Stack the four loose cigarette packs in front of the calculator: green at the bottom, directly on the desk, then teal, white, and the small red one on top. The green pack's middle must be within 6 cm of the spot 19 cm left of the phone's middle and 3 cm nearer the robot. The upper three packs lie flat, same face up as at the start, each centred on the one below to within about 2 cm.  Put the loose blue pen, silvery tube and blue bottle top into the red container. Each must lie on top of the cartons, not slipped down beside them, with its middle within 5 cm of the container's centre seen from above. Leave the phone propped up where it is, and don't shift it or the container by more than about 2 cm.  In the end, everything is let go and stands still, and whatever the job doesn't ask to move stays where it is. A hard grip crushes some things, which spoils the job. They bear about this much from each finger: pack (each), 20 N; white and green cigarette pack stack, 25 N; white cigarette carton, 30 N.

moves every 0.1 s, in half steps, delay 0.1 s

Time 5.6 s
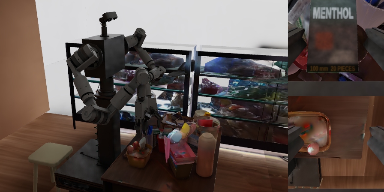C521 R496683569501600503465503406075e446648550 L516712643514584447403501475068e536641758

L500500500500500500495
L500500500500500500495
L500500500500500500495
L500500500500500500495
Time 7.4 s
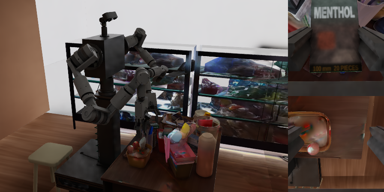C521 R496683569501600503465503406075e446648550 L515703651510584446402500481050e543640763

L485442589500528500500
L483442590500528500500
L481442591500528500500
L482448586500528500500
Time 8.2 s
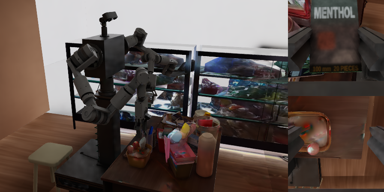C521 R496683569501600503465503406075e446648550 L507681685490584447402501519050e563632784

L500498504
hold
hold
L504508505503502501500e504500509
L519528521503504503500e509508541
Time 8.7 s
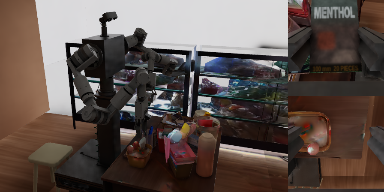C521 R496683569501600503465503406075e446648550 L507681687489584447402501521050e564633788

L535554542501506504500e513518585
L548576565502508506500e514520621
L558590585502508506500e509514646
L563596604501508504500e500504663
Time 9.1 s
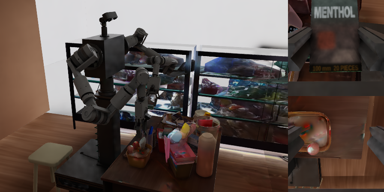C521 R496683569501600503465503406075e446648550 L515693697483584448404498528050e566635806

L565594621501506502500e491490668
L562586628500504500500e482476661
L557574628499504498500e476464646
L549558616499504498500e477458618
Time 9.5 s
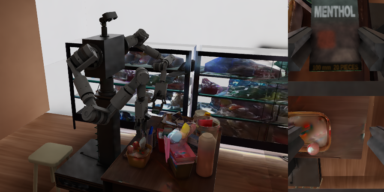C521 R496683569501600503465503406075e446648550 L528711722480584449406498534050e564632839

L536542593500502496500e480462587
L521522556e487476550
L510508522e496490519
L502502506
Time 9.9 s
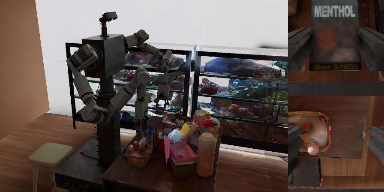C521 R496683569501600503465503406075e446648550 L535719739481584450406501535050e560626856

hold
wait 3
L500512500
L500524500
L503528501
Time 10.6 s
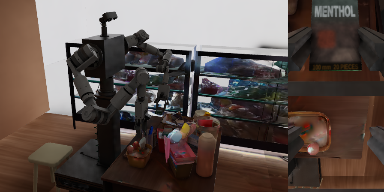C521 R496683569501600503465503406075e446648550 L535721739481584449406500535050e560626856

L500528500
L498528501
L497526499
L499522498
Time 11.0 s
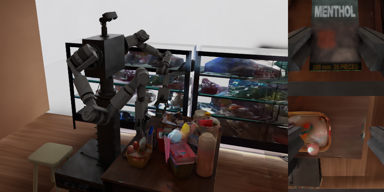C521 R496683569501600503465503406075e446648550 L535727739481584449406500535050e559629855

L500522500e485522501
L500526500e483524500
L498528501
L498528501
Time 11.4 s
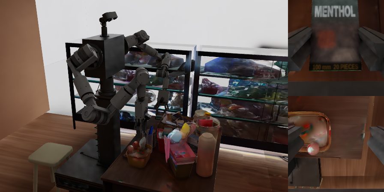C521 R496683569501600503465503406075e446648550 L535732739482584449406501535050e556633855

L500528500
L500526500
L499522498
L497518499
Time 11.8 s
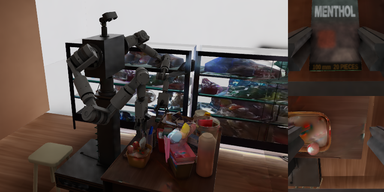C521 R496683569501600503465503406075e446648550 L535738739481584449406500535050e555635854

L500514500
L500512500
L500508500
L498504501
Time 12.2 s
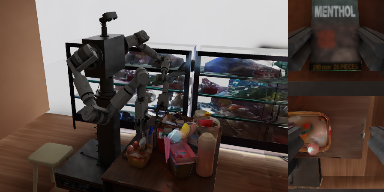C521 R496683569501600503465503406075e446648550 L535741739481584449406501535050e555636853

L500502500
L500502500500500500509
L500500500500502500509e493508503
L500500500500502500523e491508504
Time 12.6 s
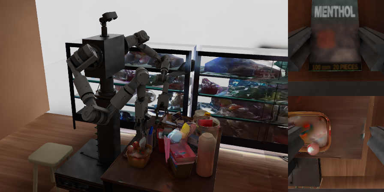C521 R496683569501600503465503406075e446648550 L535741739481584449407501536053e554637853

L497500499500498500519
L500498500500500500513
L501496502
L502474499
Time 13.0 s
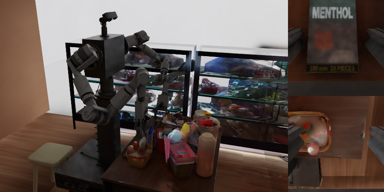C521 R496683569501600503465503406075e446648550 L534742739481584449407500536073e554637853

L502456499
L520436484504498499500
L534422472507496497500
L548420458510494494500
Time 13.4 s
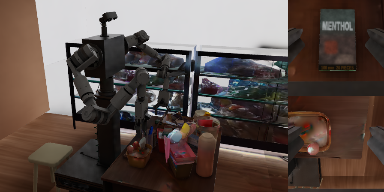C521 R496683569501600503465503406075e446648550 L536731737481585451406499535073e557634852

L558422450513494495500
L561422447511496496500
L558420446511494496500e538480421
L557422448513494495500e534478416
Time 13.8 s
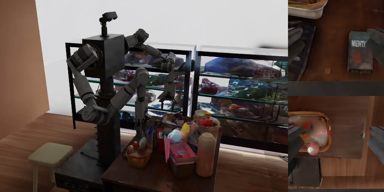C521 R496683569501600503465503406075e446648550 L549714727487590459404500530073e567628838

L555422447513494495500
L554424450511494496500
L550428451509496496500
L534448466507496497500
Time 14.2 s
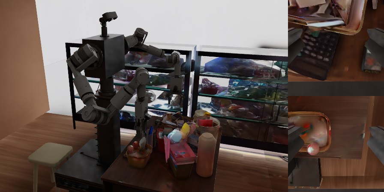C521 R496683569501600503465503406075e446648550 L562698717492594467403500524073e574621821

L521464477506498498500
L508482488
L499494496
L496500501
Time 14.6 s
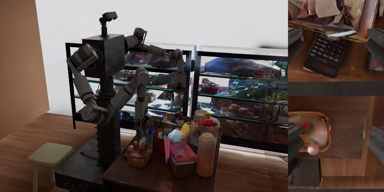C521 R496683569501600503465503406075e446648550 L567691712494595470402501522073e576616813

L496500501
hold
hold
hold
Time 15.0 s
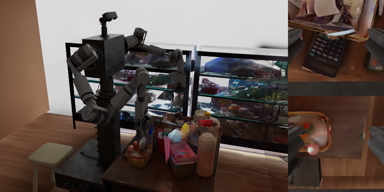C521 R496683569501600503465503406075e446648550 L566692712494595470403501522073e576616812

hold
L492504486499500503500e500502489
L477516445497500508500e497502458
L456526395494498511500e494500417
L437532357492496514500e485494382
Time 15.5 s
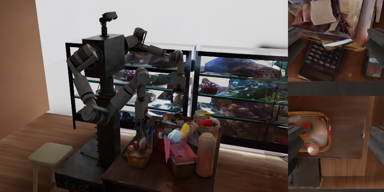C521 R496683569501600503465503406075e446648550 L563694704490594469402497522073e575616805

L428534328490496512500e471488357
L427530314488496507500e456482346
L432522310486494503500e441474345
L439508313484494498500e429468354
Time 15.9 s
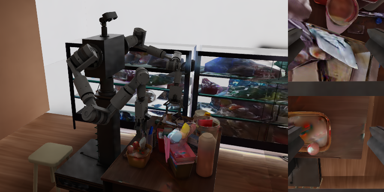C521 R496683569501600503465503406075e446648550 L549702667485591461402492518073e568614777

L451494328483494494500e421468372
L461482354482494492500e427470397
L471476389484496491500e440476427
L483482434491500493500e462486457
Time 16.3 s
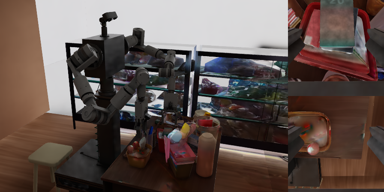C521 R496683569501600503465503406075e446648550 L539700633491585449401498514073e554608752

L493492475e483496483
L496498495
hold
hold
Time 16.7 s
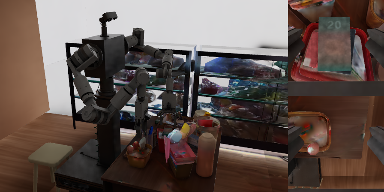C521 R496683569501600503465503406075e446648550 L538699626493584446401501514073e549607747

hold
L503512501
L503524501
L500528500500498500500
L497522499
L500522500
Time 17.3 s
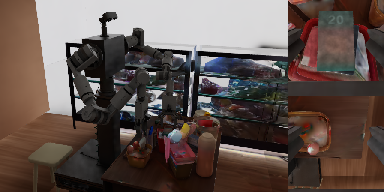C521 R496683569501600503465503406075e446648550 L539703627494584446401501513073e548609747

L500526500
L498516501
L500512500500500500495
L500516500498500501495
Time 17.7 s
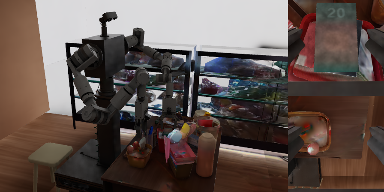C521 R496683569501600503465503406075e446648550 L539707627494584446401501513073e546612746

L498516501501500502495
L500512500500500500495
L500506500500500500495
L500500500500500500495
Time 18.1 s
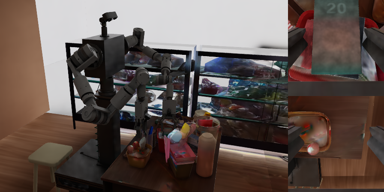C521 R496683569501600503465503406075e446648550 L539710627493584446401501513066e545613746

L499498498500498500495
L500500500500500500495
L498500501500500500495
L500500500500500500495
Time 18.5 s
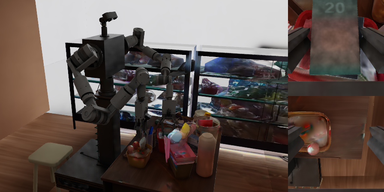C521 R496683569501600503465503406075e446648550 L538710627493584446401501513059e545613746

L502498499500500500495
L500500500500500500495
L500500500500500500495
L500500500500500500495
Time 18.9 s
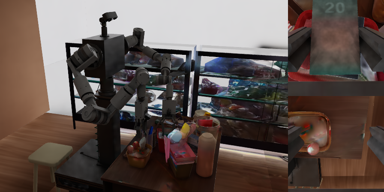C521 R496683569501600503465503406075e446648550 L539710627494584446401501513052e545613746

L500500500500500500495
hold
hold
hold
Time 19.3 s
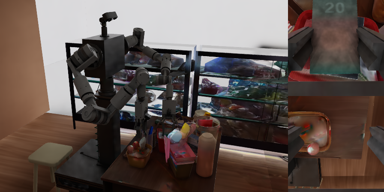C521 R496683569501600503465503406075e446648550 L539710627494584446401501513048e546613747

hold
L500482506
L501464515
L504450539500504500500
L504440561500506500500
L505440575499506498500e574442566
